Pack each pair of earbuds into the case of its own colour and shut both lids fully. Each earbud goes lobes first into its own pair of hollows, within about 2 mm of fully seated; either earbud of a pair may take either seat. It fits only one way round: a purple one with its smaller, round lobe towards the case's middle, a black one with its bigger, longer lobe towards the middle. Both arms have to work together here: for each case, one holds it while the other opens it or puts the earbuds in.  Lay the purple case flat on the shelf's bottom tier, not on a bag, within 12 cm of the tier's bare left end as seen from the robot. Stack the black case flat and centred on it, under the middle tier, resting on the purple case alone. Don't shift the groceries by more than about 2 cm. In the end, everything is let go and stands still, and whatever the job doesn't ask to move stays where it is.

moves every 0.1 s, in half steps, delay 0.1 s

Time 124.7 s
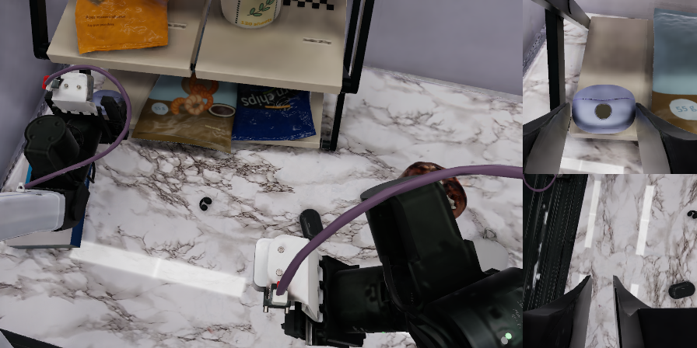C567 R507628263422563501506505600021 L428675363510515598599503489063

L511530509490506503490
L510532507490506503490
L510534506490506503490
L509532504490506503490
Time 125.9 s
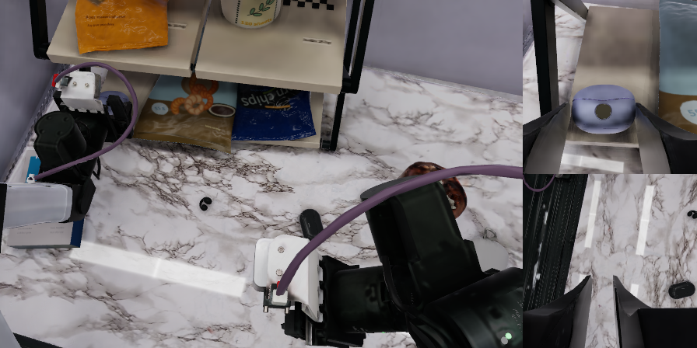C567 R507628263422563501506505600021 L428680367510518598599503489063

L510510499499506502490
L510510499499506502490
L510510497499506502490
L508506498
L506498500
L504498499
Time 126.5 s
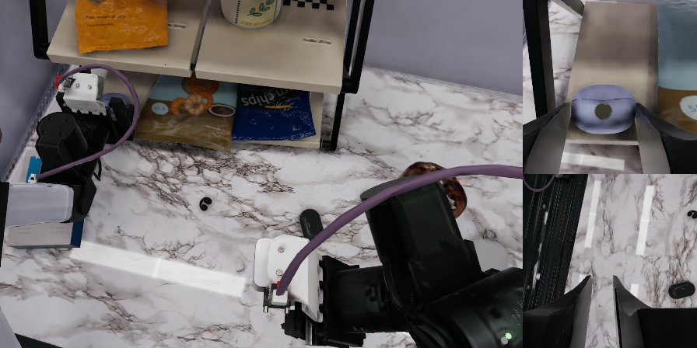C567 R507628263422563501506505600021 L429682366512519597599504487063

hold
hold
hold
L500498500500500500519
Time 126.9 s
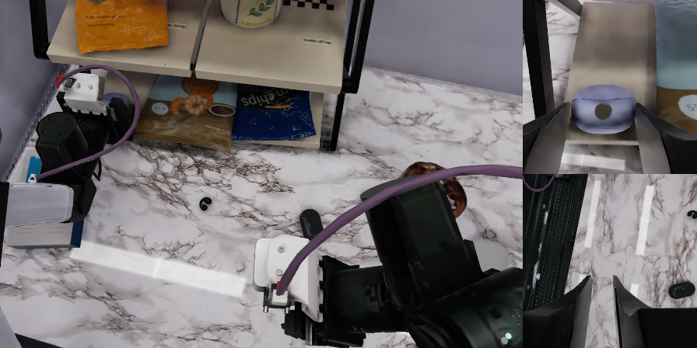C567 R507628263422563501506505600021 L429682366513519597599504486063

L500500500499500498519
L500500500499500498518
hold
hold
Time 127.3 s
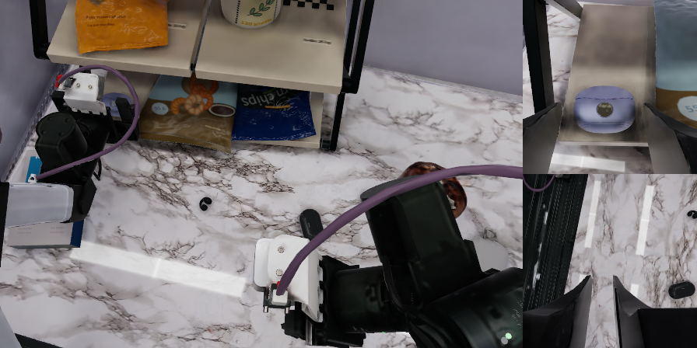C567 R507628263422563501506505600021 L430681366513518597599504486080

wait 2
L500502492
L498500484
L498498478
L496498470
L495494462
L495484462
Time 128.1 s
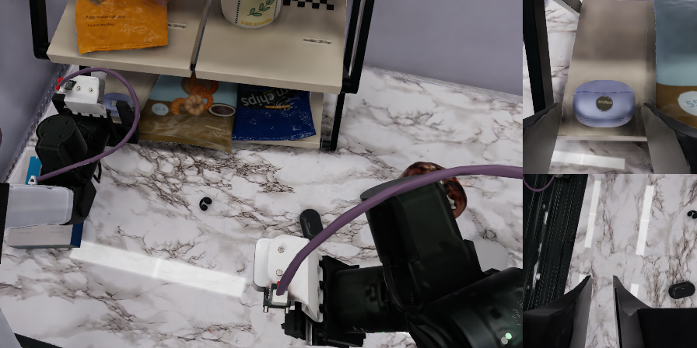C567 R507628263422563501506505600021 L429682365513520597599504486080

L494478458
L494474458
R521518488501502504538 L493470448
R541538476502504508538 L492468442
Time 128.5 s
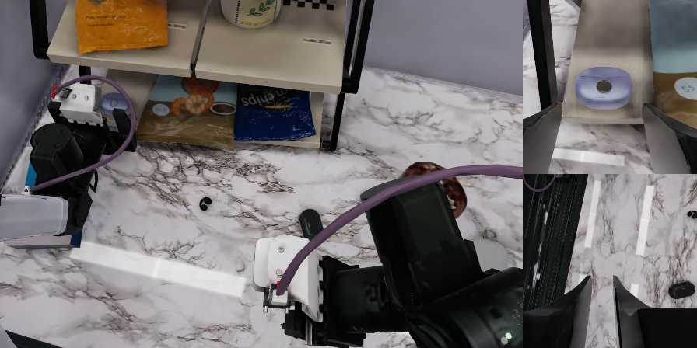C567 R507628263422563501506505600026 L429681360513520597599504486080

R553548468501506510527 L491468440
R554546478507506517500 L491470438
R545546491512506520500 L491472438
R539554497510504520500 L489478439
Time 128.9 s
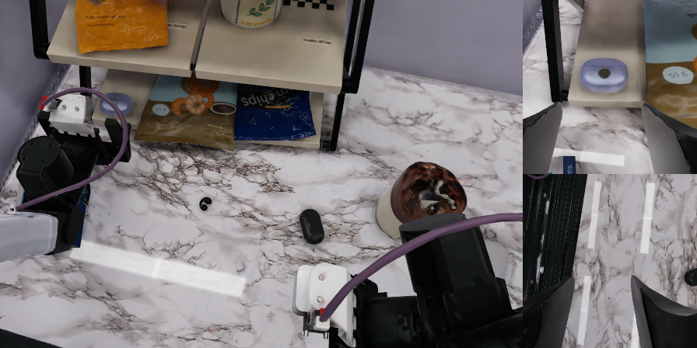C567 R516637257421561504511508599058 L428676352513519597599504486080

R533560507510504522500 L491488455
R530562517513504523500 L492498471
R526562520513504523500 L493512481494498502500
R524564524513504525500 L493518481492498502500
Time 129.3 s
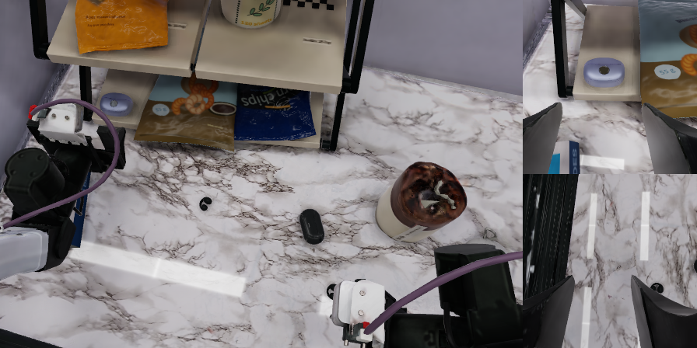C567 R524649256417555510517508598058 L428671348514516598599504486080

R521562529515504525500 L493518483492498502500
R519560532515506525500 L493518483492498500500
R519564536515506525500 L494516485494498500500
R518570543513506525500 L493510490
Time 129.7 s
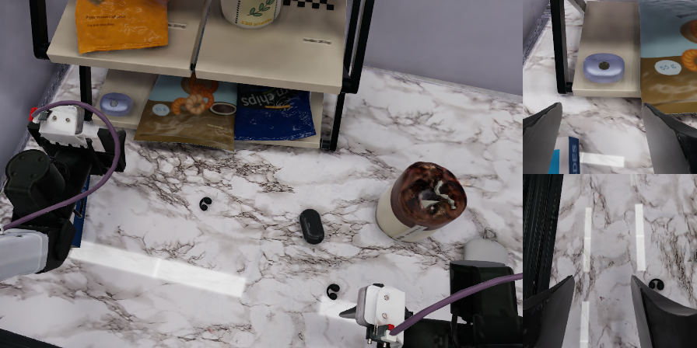C567 R529662259413545517522506597058 L428673346514518597599504486080

R519568545513506523500 L495504495
R513566554514506521500 L496500499
R509558562516506520500
R505552563516504520500
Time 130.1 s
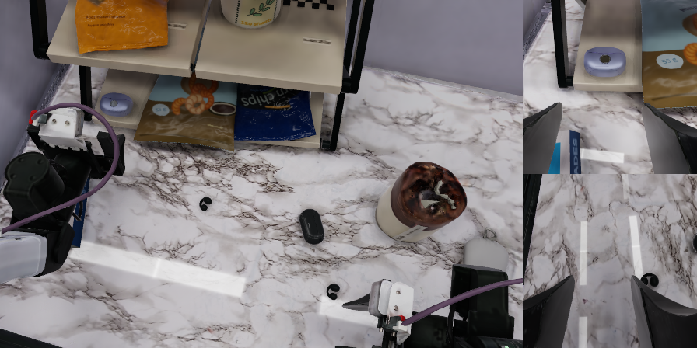C567 R532673263410538522526506596058 L427674345513519597599504486080

R506534550511504518500
R502524545508504514500
R499516542506504513500
R498518536504502513500
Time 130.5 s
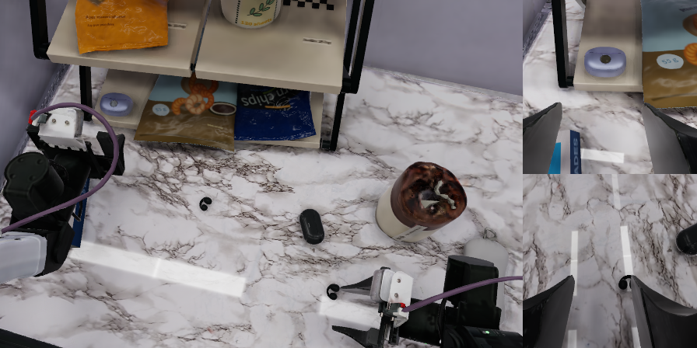C567 R533679271409532526528501596058 L427674345513519597599504486080

R498522530499502513500
R498520521497502511500
R497516518496502509500
R498516515496502509500
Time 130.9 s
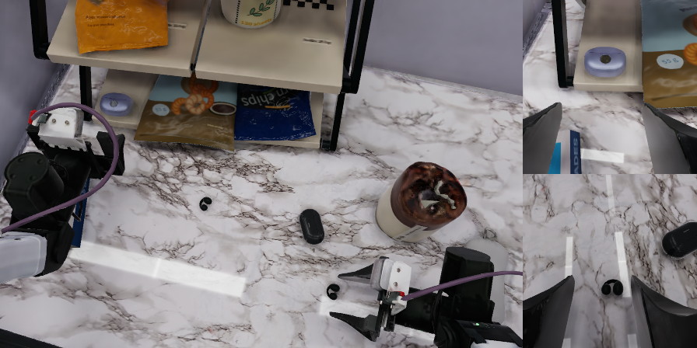C567 R533682276409529529530499595058 L427674345513519597599504486080

R498516513496500509500
R497518511494500508500
R496518509494500508500
R497512505496500507500
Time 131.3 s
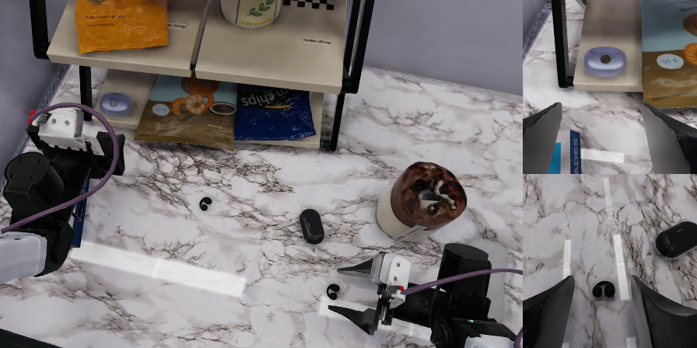C567 R533683278409527530531499595058 L427674345513519597599504486080

R497508503495500505500
R498506499495498505500
R496508495493498506500
R496508493493498506500
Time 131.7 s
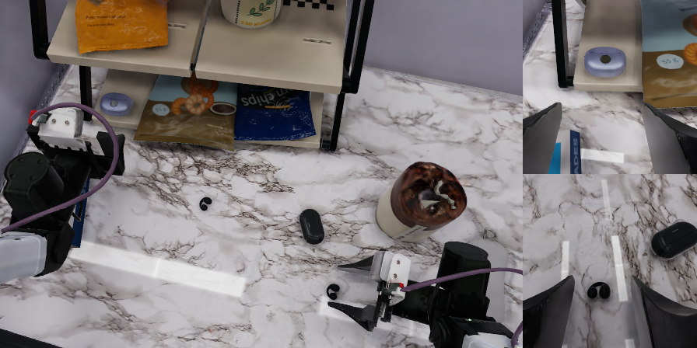C567 R533683280409526531532499595058 L427674345513519597599504486080

R496508495493498506500
R496508495493498504500
R499506496495500504500
hold
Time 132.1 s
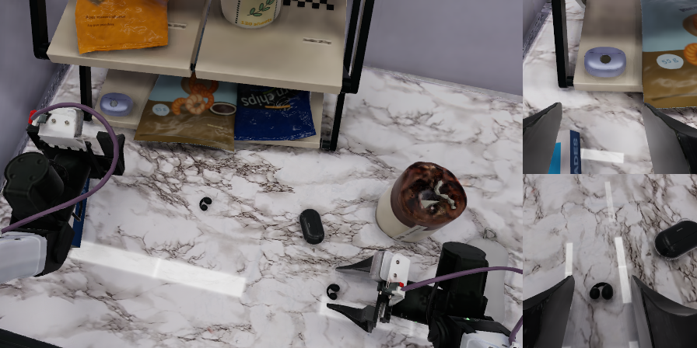C567 R532685279408525529531502595058 L427674345513519597599504486080

hold
hold
hold
hold
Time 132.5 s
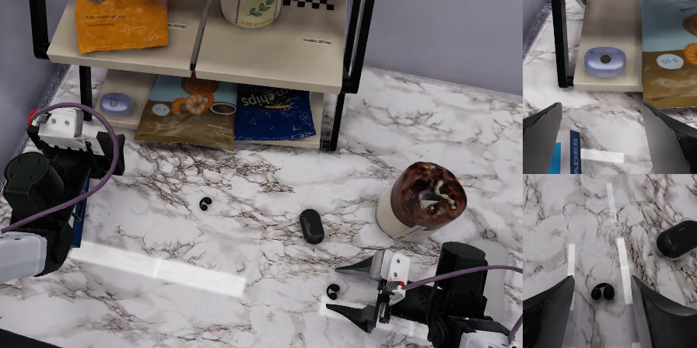C567 R532684279408524529531502595058 L427674345513519597599504486080

R503510495
R505516488
R504524486
R506524490501502498500
R503516497
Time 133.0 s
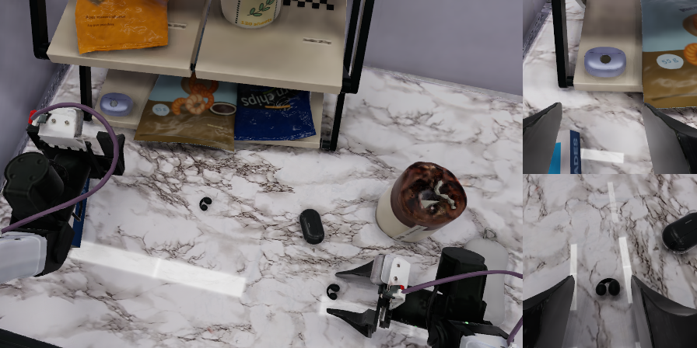C567 R533687277408525529531505595058 L427674345513519597599504486080

R502514501
R504514507506502498500
R504514505
R502516506
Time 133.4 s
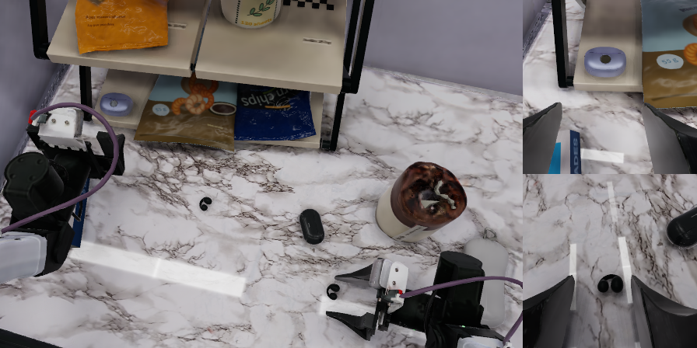C567 R533690276408525530532504595058 L427674345513519597599504486080

R502512508
R503508510
R502506506
R502502506
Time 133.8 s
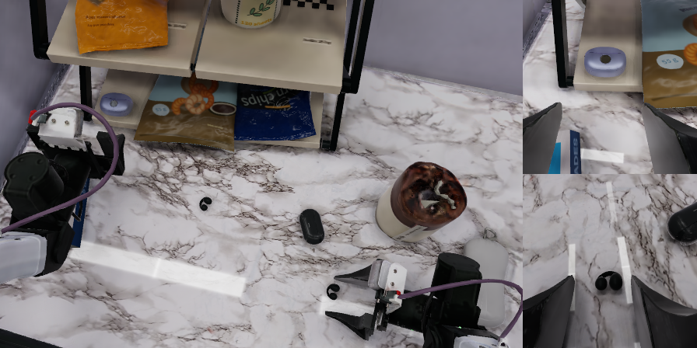C567 R533691277408524530532503595058 L427674345513519597599504486080

R501502504
R501502504
R501502504
hold
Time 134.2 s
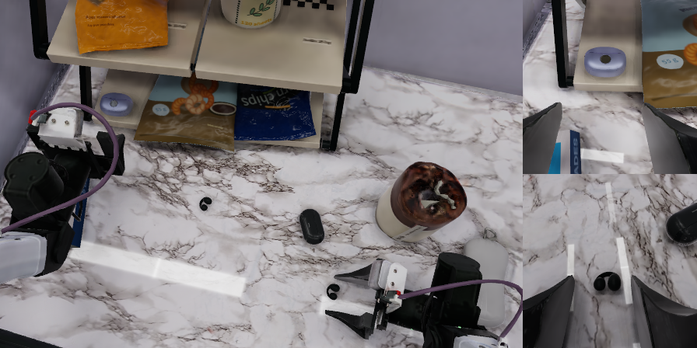C567 R533691277408524530532503595058 L427674345513519597599504486080

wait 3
R501502502499500498495
R501502502499500498495
R501500502499500498490
R501500502499500498490
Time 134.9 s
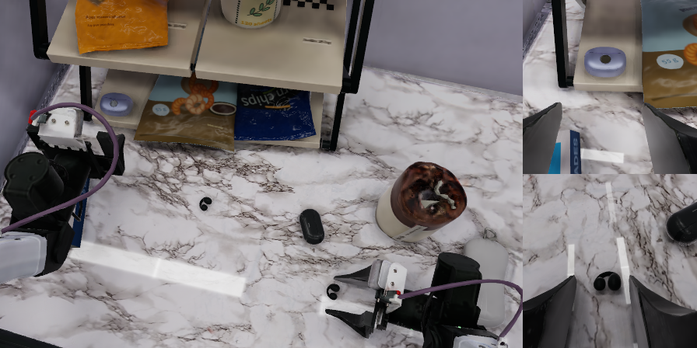C567 R533691277408524530532503595053 L427674345513519597599504486080

R501500502499500498490
R501500502499500498490
R501500502499500498490
R501500502499500498490
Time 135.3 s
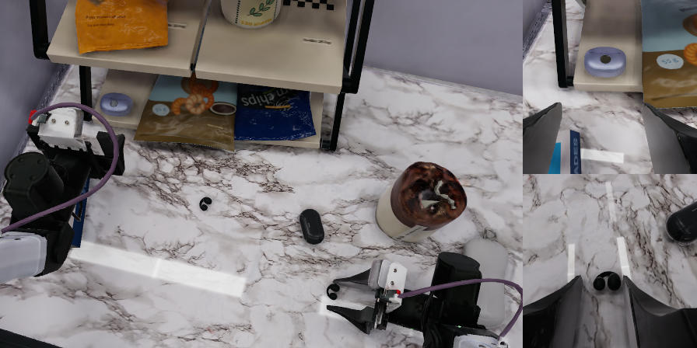C567 R533691277408524530532503595039 L427674345513519597599504486080

R501500502502500499490
R502500499502500499490
R502500499502500499490
R500500500500500500490
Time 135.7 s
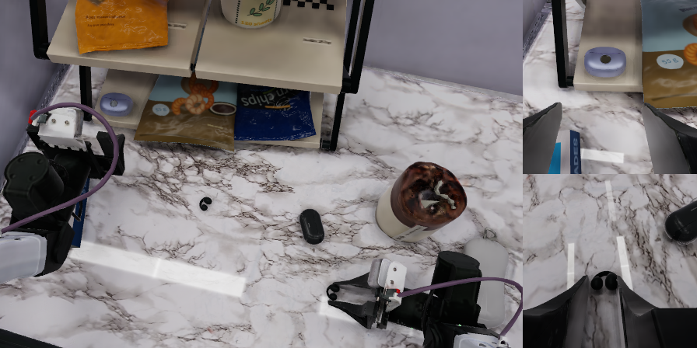C567 R533691277408525530532503595027 L427674345513519597599504486080

R499500498500500500490
R499500498500500500495
R500500500500500500495
R499500498500500500495
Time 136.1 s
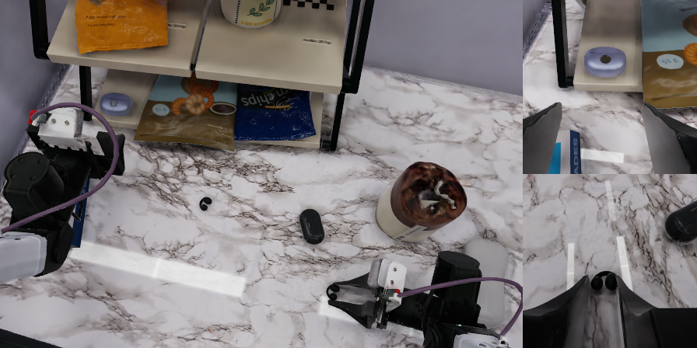C567 R533691277408525530532503595027 L427674345513519597599504486080

R499500498500500500505
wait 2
R500484500
R500466500
R499446490498498492500
R499428482498496484500
R499426467494492471500
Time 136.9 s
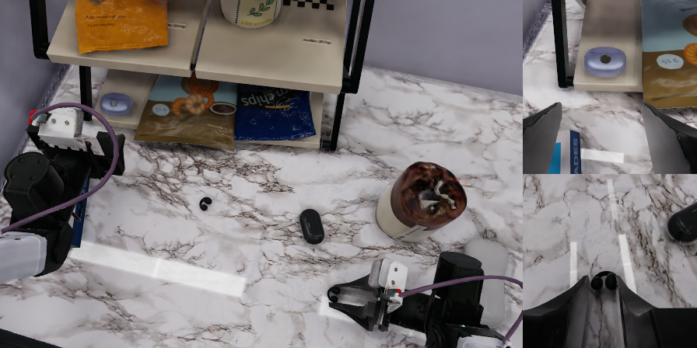C567 R533688276409527530532504595027 L427674345513519597599504486080

R498438449489490462500
R492464429481488454500
R495482418473488449500
R496492426472490446500
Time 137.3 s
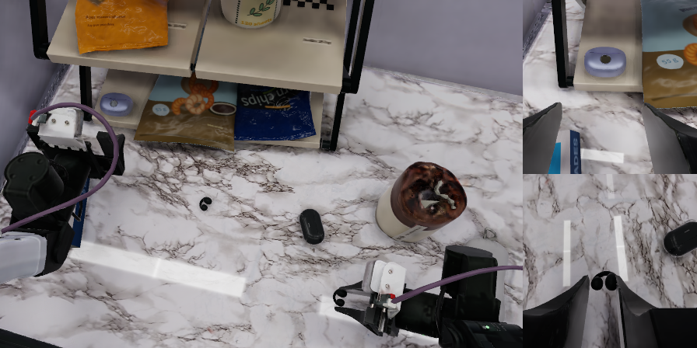C567 R532677272413543526528498596027 L427674345513519597599504486080

R498492436476490444500
R498496451480490443500
R497498461482492443500
R496500472484492442500
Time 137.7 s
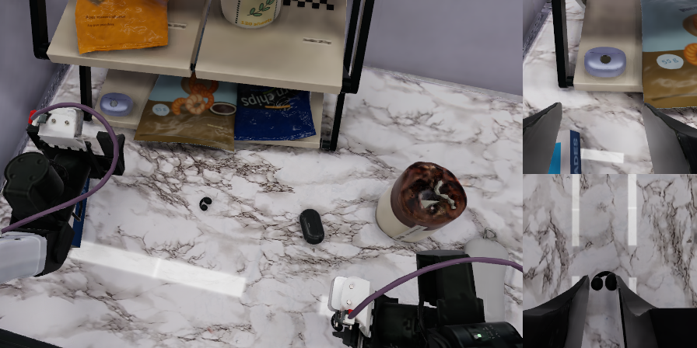C567 R530675263426566514520501598027 L427674345513519597599504486080

R496502480486494444500
R498504484486498444500
R500510485486500442500
R499512484487500439500
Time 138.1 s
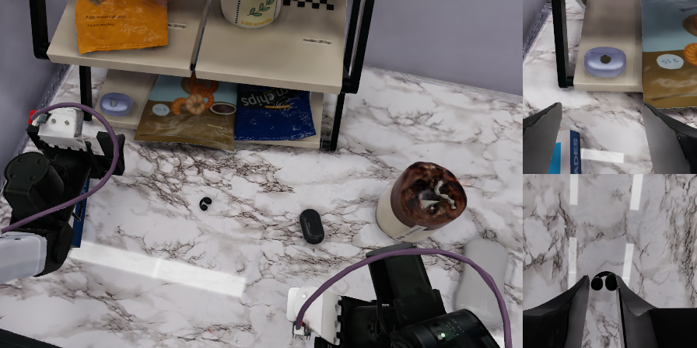C567 R527675260445583506512501599027 L427674345513519597599504486080

R500508485489500441500
R499506490491500440500
R500506494493500440500
R496510499495500439500
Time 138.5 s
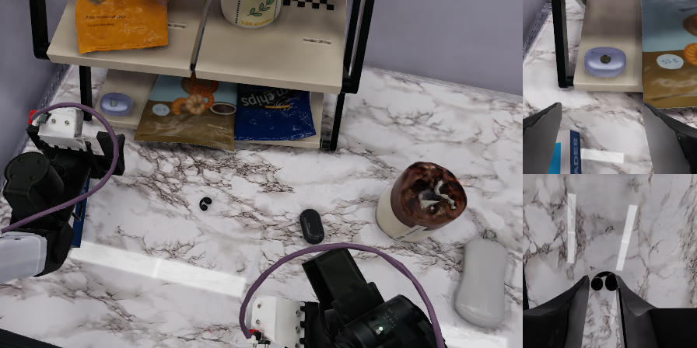C567 R524676258470595499505503600027 L427674345513519597599504486080

R492514502496500441500
R486516510498500440500
R482518518500500440500
R478522525501498439500
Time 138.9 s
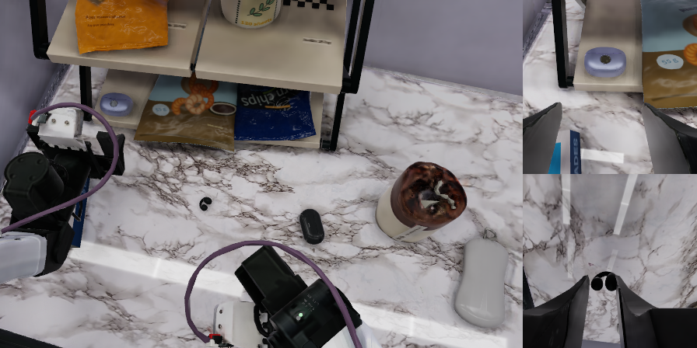C567 R519679259496600496500504600027 L427674345513519597599504486080

R478522525504498441500
R494514516503500453500
R503514510504502462500
R510512507504504470500
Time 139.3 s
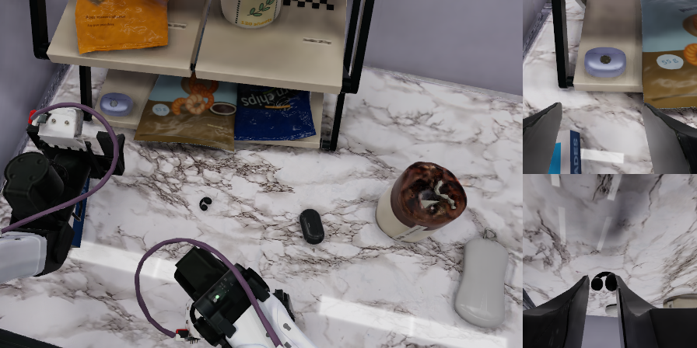C567 R512685262521598497496504600027 L427674345513519597599504486080

R505514509503502474500
R500518506502502477500
R502516501501502483500
R506512500502502487500
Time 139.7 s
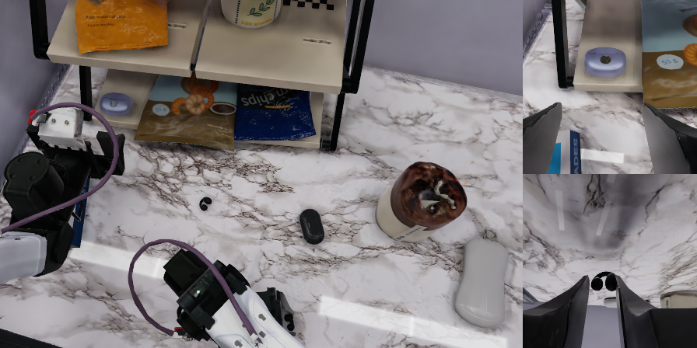C567 R512688264529596497497504600027 L427674345513519597599504486080

R508510500504502491500
R508510500504502493500
R508516500502502493500
R508520498502502493500
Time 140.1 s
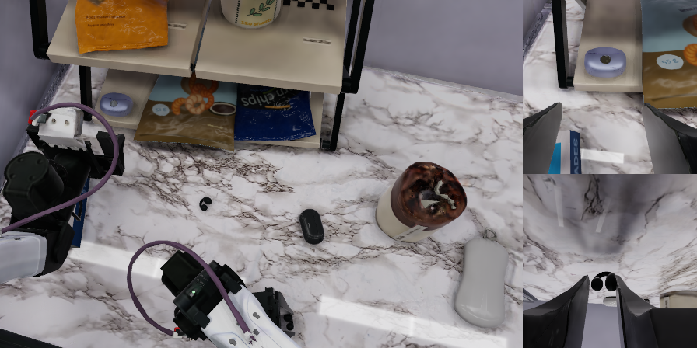C567 R512688264530595498496503600027 L427674345513519597599504486080

R508520498502502493500
R508516498502502493500
R508514498502502493500
R508512498502502493500
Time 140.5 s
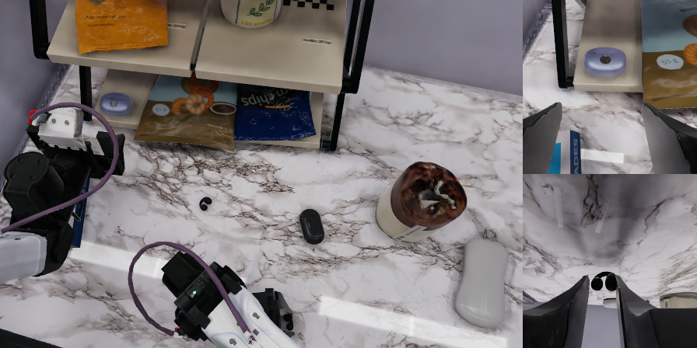C567 R512689264530595498496503600027 L427674345513519597599504486080

R508512498502502491500
R508510498502502491500
R507510496500502494500
R505504496
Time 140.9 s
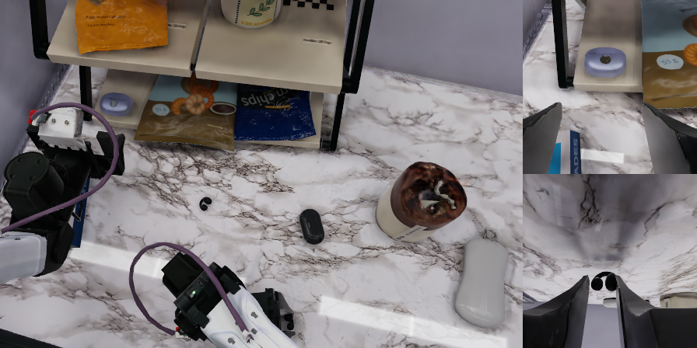C567 R512691264532595498497503600027 L427674345513519597599504486080

hold
hold
hold
hold
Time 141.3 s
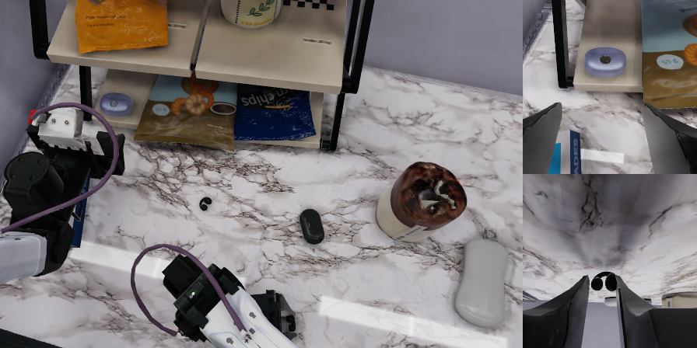C567 R513691264533594498497503600027 L427674345513519597599504486080

R500498500500500500520
R500498500500500500520
R500498500500500500516
hold
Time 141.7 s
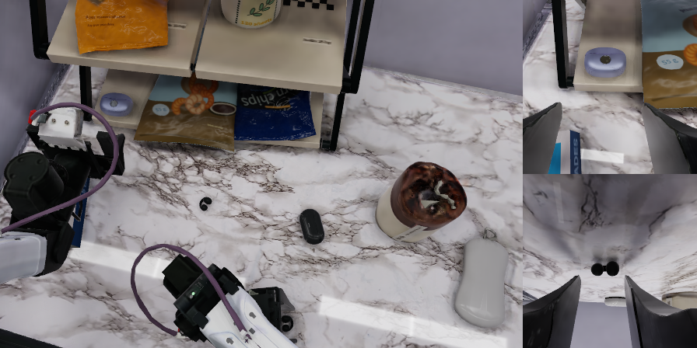C567 R513691264533594498498503600045 L427674345513519597599504486080

hold
hold
hold
hold
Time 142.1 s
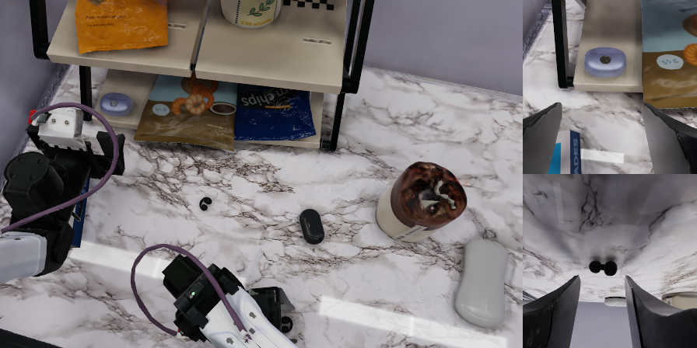C567 R513691264533594498498503600046 L427674345513519597599504486080

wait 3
R498480501 L518490491490488501478
R498464501 L536480479480474502478
R498444501501502502500 L552478471470464502483
R499430502502502506500 L562484462465460500500
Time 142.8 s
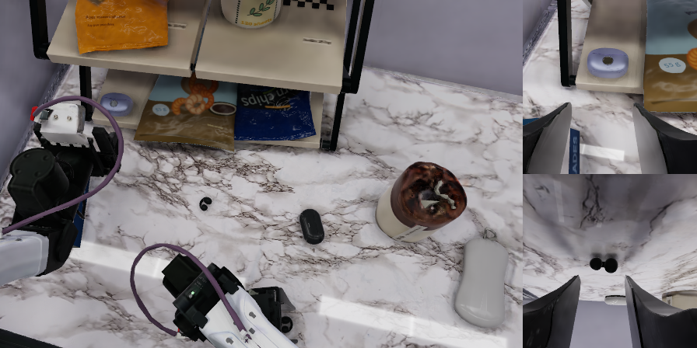C567 R513690264534594498498503600046 L430671345507521597600504492059

R502422501502506520500 L545514454456452500500
R506414500502512537500 L528546444446446501500
R505416503502516551500 L524556437444444499500
R509428502500518558500 L525552435446444499500
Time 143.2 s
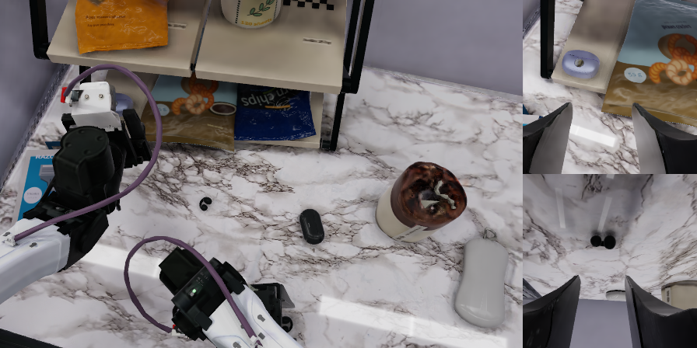C567 R512681264527596498500502600046 L443664343493532594600500508058

R505450503500516558500 L523552433446444499500
R495468504500512560500 L522560429444446501500
R487472504503510563500 L520562424444446501500
R482468509507510567500 L518558418446446501500
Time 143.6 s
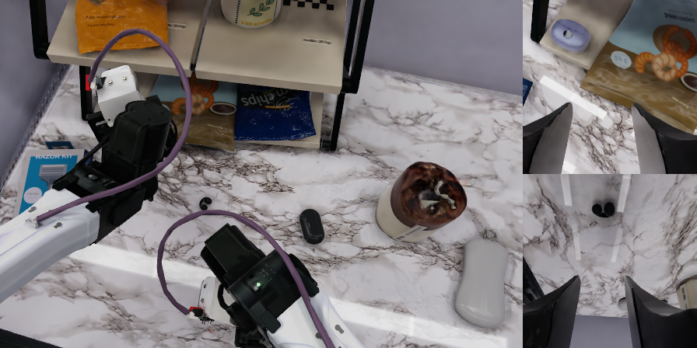C567 R517673264505600497511503599046 L452664340477549584595495529058

R481460514511510568500 L517552414448448498500
R478456519515510568500 L514546411449448498500
R476456519517510568500 L514540409451448497500
R476456519518510570500 L516536408451450495500
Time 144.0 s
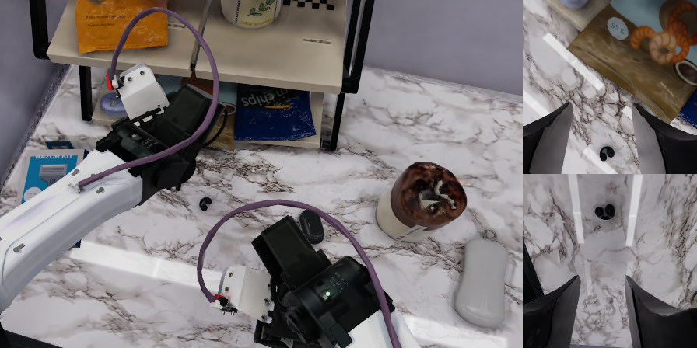C567 R520669263480598500520504598046 L461666336466565568586493550058

R475454522520510569500 L521538405450452493500
R475452522522510571500 L522540400452452491500
R473450522524510570500 L523554400451454489500
R474448524525510568500 L523564400453456488500
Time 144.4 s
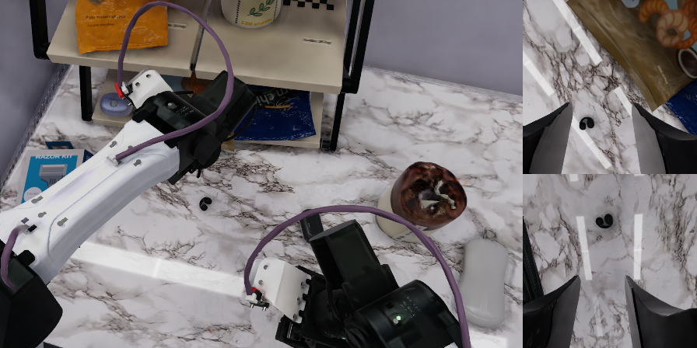C567 R521666263456590508528505596046 L469668331461577550572491569058

R472452525524506556500 L510556412459466495500
R470460525520500540500 L503556422466474499500
R467468524515496529500 L497552432472482504500
R473476520512496521500 L498550440476486505500
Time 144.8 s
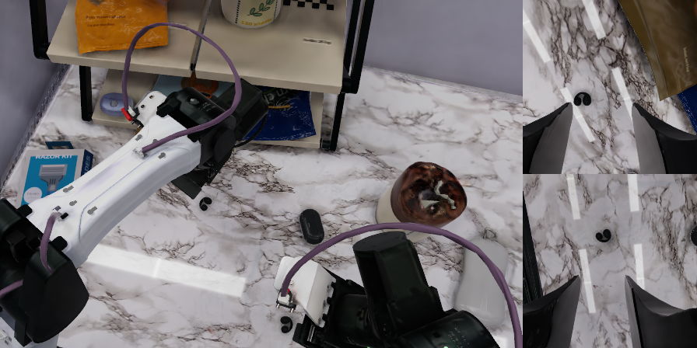C567 R521662264441579517532504595046 L474675326463586535559492580058

R478480517509496518500 L494554443477490507500
R482482516509496516500 L492556444476492509500
R485484513508496514500 L489554445476494511500
R490486509507498509500 L490550449478494510500
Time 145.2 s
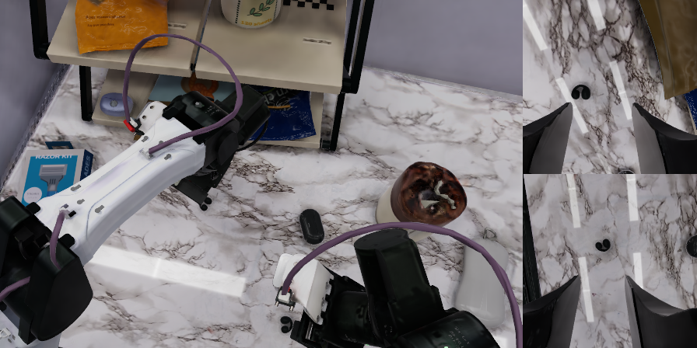C567 R519661265437576518531504595046 L476678324464588531554493584058

R495492505504498505500 L490548449480496510500
R498494501 L490548449480496510500
R500496500 L487548448480498510500
L486540450480498512500
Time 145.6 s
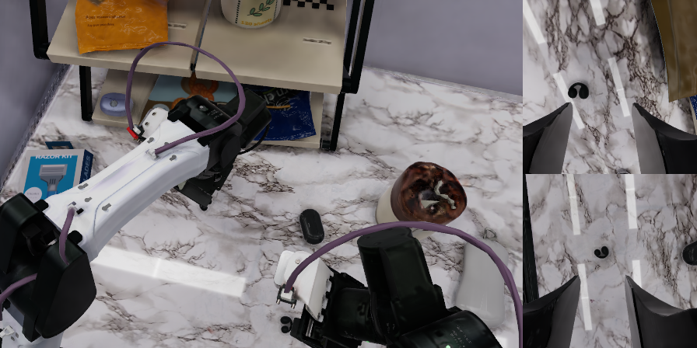C567 R517660266434573518530503595046 L477681323466589529551492586058

L484536451481500514500
L482530453481502514500
L482528453481502514500
L481528454482502516500
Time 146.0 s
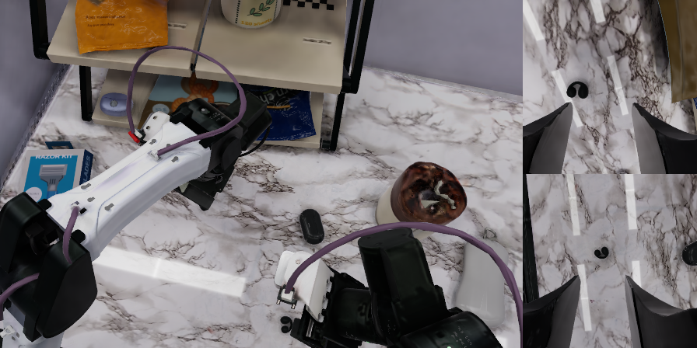C567 R517660266434573519530503595046 L478682323467590528550492586058

L479528454480502516500
L479526456482502516500
L479518462483502513500
L482506474488500510500
